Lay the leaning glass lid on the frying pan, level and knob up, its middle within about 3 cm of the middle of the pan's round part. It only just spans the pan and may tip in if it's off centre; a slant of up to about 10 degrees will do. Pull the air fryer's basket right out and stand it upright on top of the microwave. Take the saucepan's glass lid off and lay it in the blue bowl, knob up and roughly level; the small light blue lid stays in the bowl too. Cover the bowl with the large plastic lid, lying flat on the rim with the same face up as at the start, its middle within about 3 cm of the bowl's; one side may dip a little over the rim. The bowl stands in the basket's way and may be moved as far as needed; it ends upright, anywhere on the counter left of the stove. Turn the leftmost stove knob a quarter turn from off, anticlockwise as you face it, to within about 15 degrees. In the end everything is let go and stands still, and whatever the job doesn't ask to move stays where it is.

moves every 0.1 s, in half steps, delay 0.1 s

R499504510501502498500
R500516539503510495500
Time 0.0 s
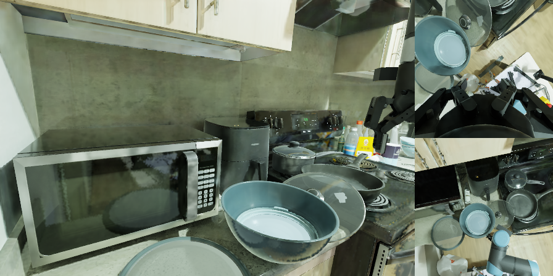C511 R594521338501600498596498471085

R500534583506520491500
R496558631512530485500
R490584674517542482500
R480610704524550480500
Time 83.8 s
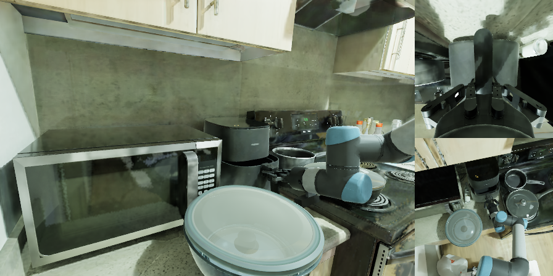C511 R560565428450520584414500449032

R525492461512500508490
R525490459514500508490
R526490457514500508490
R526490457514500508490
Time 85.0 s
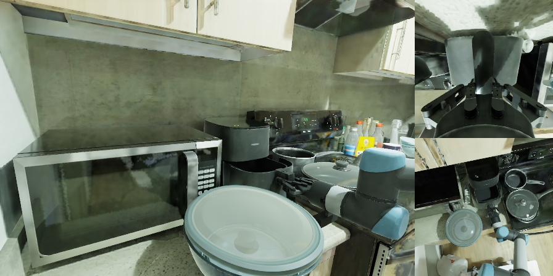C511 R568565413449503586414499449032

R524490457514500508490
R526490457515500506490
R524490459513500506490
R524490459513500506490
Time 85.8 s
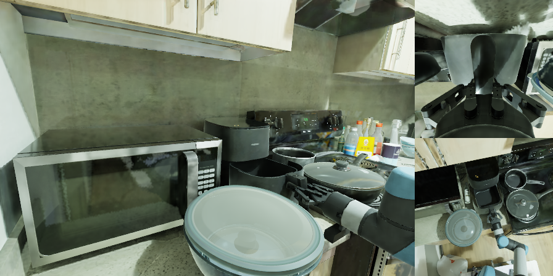C511 R573564402449492586414500449032

R526492457511502505490
R526492457511502507490
R525492459511502507490
R528458456512500508490
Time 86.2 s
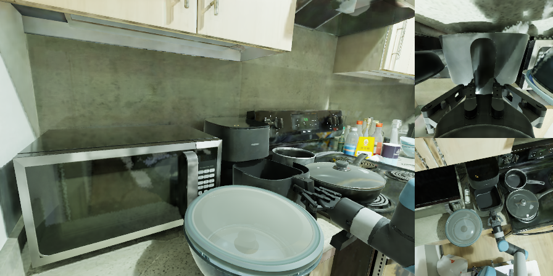C511 R576564397450487585414500449032

R531424453513500506490
R525380461511500505490
R519344474510500503490
R512322485508500502490
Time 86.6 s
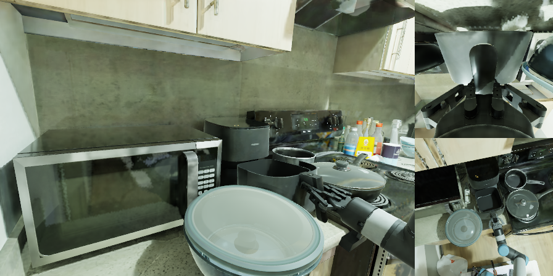C511 R579557392450482585414499449032

R506356491
R505348497
R499340498
R493324496
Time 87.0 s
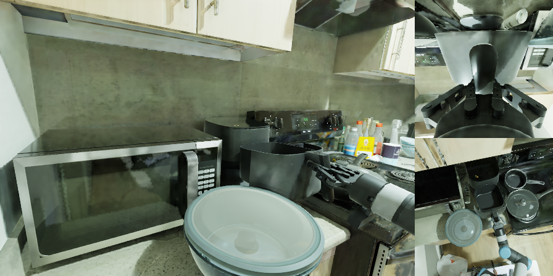C511 R580540390450481584414499449032

R493356496
R478350488504502499490
R463346482
R449334476504504499490
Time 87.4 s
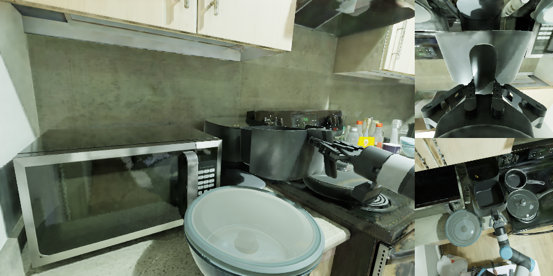C511 R579523389450481584414499449032

R456364478
R449358474
R446352471504504499490
R438338469504506501490
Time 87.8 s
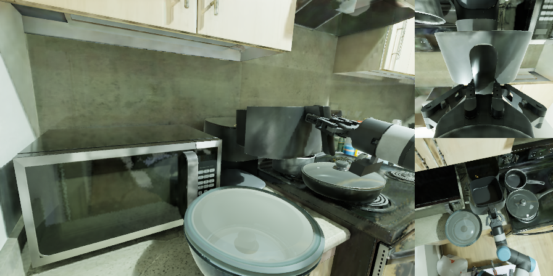C511 R573507387451481585413499450032

R449366474
R464400480
R480434488
R491460494
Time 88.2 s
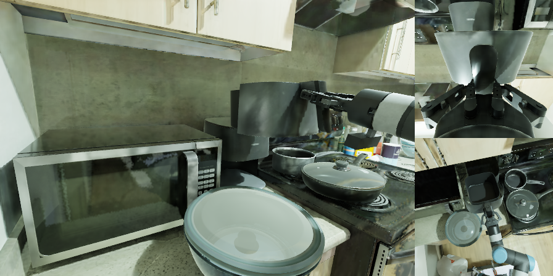C511 R567492384453480586413499451032

R497472497
R499480498
R500488500
R502496501
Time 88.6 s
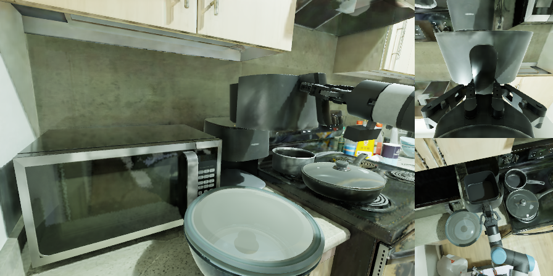C511 R566488383453479586412499452032

hold
R502504501
R502506501
R502506501
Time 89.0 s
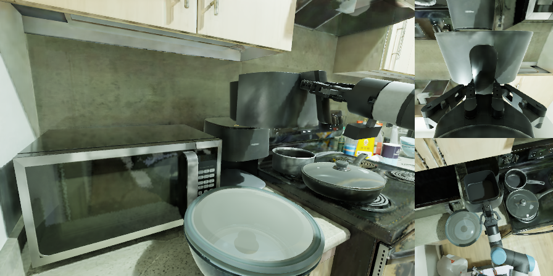C511 R566487383453478586412500452032

R502506501
R500506500
R500506500
hold
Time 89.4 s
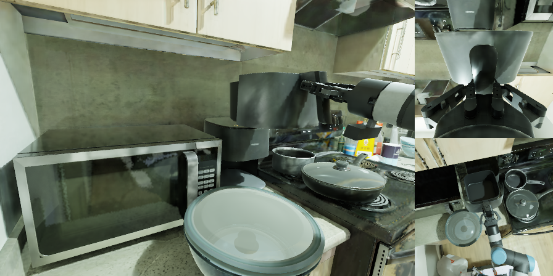C511 R566488383453479586412500452032

hold
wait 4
R492496506
R470488519
R436476537504500499490
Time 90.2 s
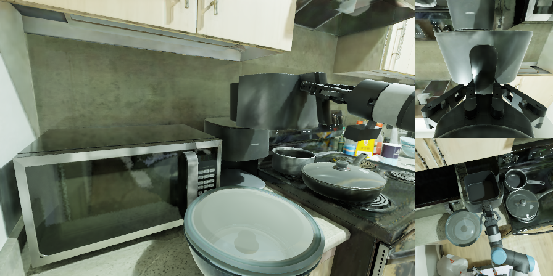C511 R566488383453479586412499452032

R391464558506500500490
R338460570508500500490
R282462572510502503490
R228476557508502502490
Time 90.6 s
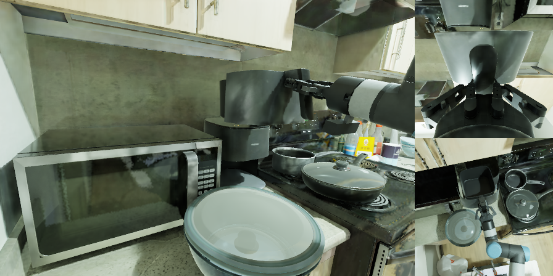C511 R555485389453478586412500452032

R275486537506502502490
R245502510
R224520479503502503490
R279518476
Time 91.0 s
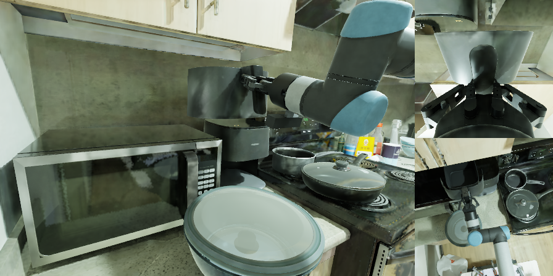C511 R526484395454475585412501453032

R261532450
R266542429
R280546418
R318540424500500500490
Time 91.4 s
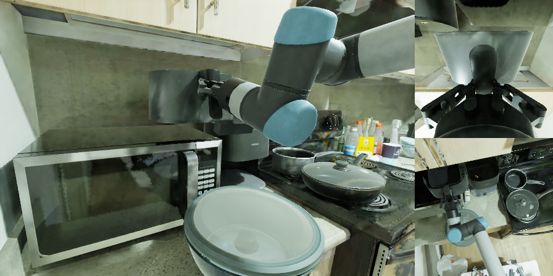C511 R497488390455475586411500454032

R375528441
R423514463
R460504481
R480498490
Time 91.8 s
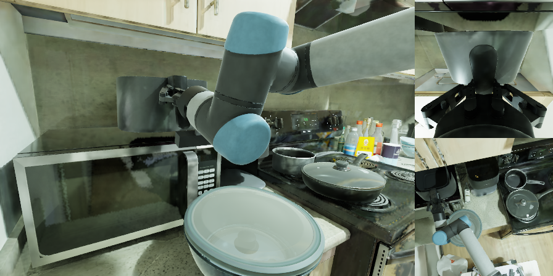C511 R480493383455475586411500454032

R490494497
R494492498
R496492499
R498494499
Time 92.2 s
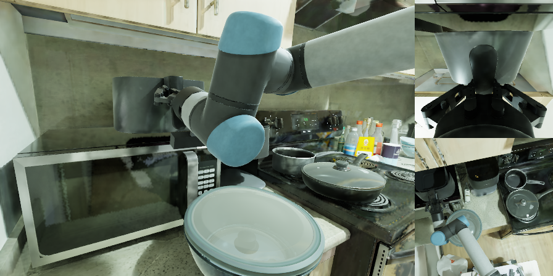C511 R478493382455475586411500454032

hold
hold
hold
hold
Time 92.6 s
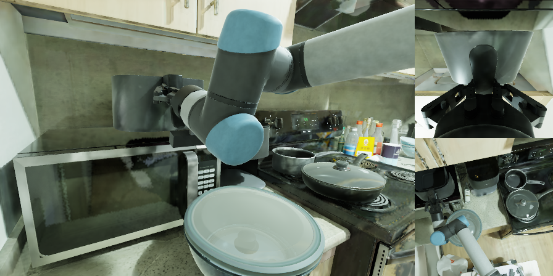C511 R478492382455475586411500454032

hold
R502514501
R502540501
R502554501
R502550501
R502540501
R502526501
